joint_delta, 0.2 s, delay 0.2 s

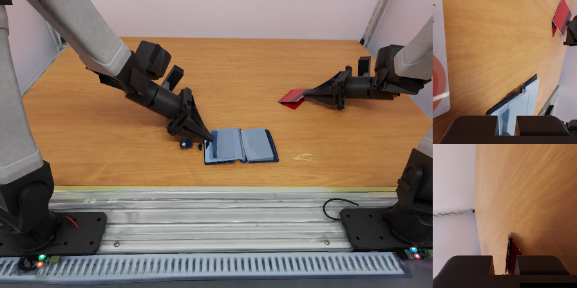R joints -16 119 47 25 -61 47, 380 -243 28, 56 75 -35, -21 -28 -94, 2. L joints -28 106 41 9 45 -46, 218 29 22, 2 -81 -59, 5 -59 81, 0. Camera -196 31 425, 70 -3 -71, -3 -100 2

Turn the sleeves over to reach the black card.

R509519508494498501504 L499515502494499500500
